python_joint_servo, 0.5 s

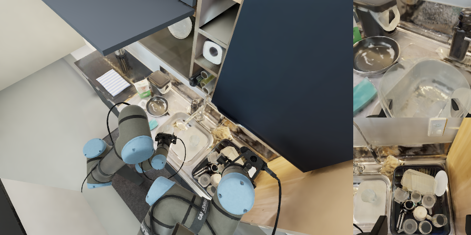R joints -73 -53 -110 -78 83 16, 373 -321 639, 51 1 -86, -1 -100 -1, 88. L joints -120 -129 -145 33 138 -53, 396 112 207, 68 49 -56, 59 -81 0, 70. Camera 114 -256 1300, 33 33 -88, 71 -70 0
right.servo_j([-1.267, -0.931, -1.923, -1.363, 1.446, 0.274])
right.gripper.move(0.088)
left.servo_j([-2.087, -2.254, -2.527, 0.584, 2.416, -0.919])
left.gripper.move(0.070)

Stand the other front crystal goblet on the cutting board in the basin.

left.servo_j([-1.874, -2.587, -2.414, 1.063, 1.949, -0.444])
left.gripper.move(0.029)
